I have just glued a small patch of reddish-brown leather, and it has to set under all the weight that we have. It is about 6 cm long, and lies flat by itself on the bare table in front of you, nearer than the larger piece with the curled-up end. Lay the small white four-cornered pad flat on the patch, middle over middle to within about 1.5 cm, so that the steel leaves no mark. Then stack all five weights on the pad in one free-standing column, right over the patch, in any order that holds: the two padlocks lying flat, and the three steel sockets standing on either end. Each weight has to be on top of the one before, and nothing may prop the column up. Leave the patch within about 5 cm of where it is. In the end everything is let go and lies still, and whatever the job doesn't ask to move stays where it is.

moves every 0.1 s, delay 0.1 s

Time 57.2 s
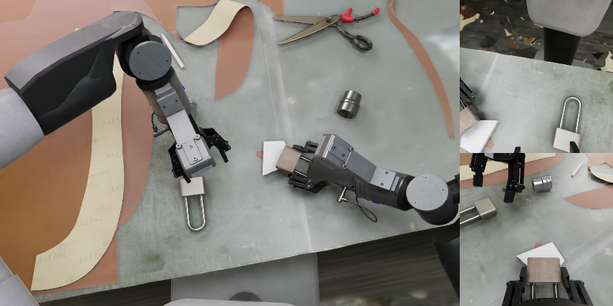C576 R519707299428559536544500590047e604682206 L477699293522585452406505465070e406615274

L480503503499518504500e539469508
L486503503499511504500
L491503502500507503500
L496501501500503501500
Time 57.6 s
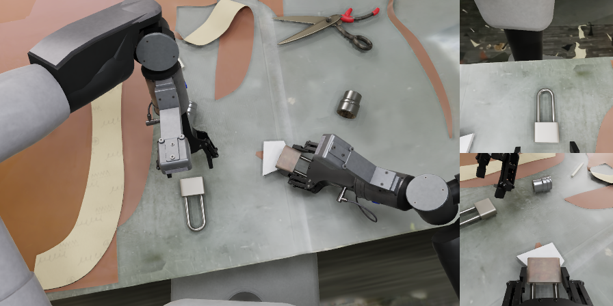C576 R518707299428559536544500590047e604682206 L471700293508585448401500484070e417606276

hold
hold
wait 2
R496500503 L501505499500501500500
R491500505 L501510496500502500500
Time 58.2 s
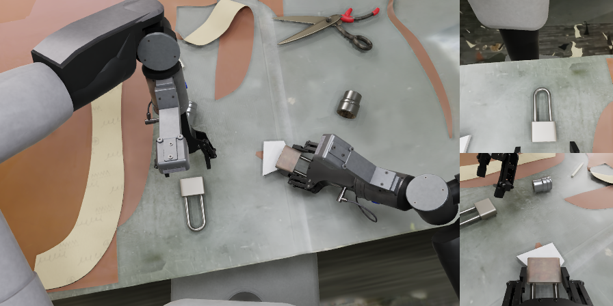C576 R518706299428559536544500590047e604683207 L470700294507585448401500485070e418606277

R485502507500500501490 L501518490
R483503510 L502523486499502500500
R485505508 L501523485
R489507506500500501490 L501520486
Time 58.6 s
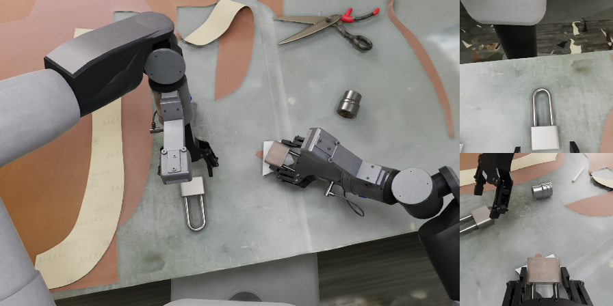C576 R512707302427558536544500590047e601686211 L471708290506586449401500488070e418609278

R494509503 L501515489
R498510502 L501511491e493510501
R500507501 L500507495500500500488e493509500
R500506500 L502504496500500499488
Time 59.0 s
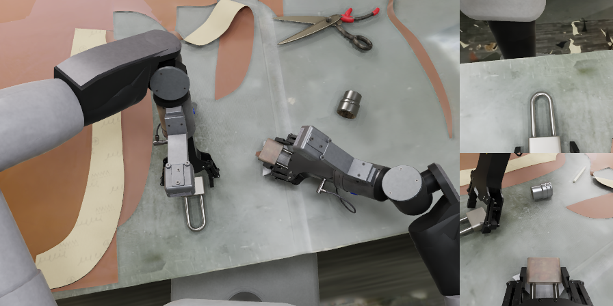C576 R511710303427558536545500590047e600688212 L471713287505585448401499488067e417611279

R500504499500500500515 L501502498500499499467
R500503499500500500515 L501501498499499499474
R500503499500500500512 L500500499499500500484
R500503499 L500500499500500500487
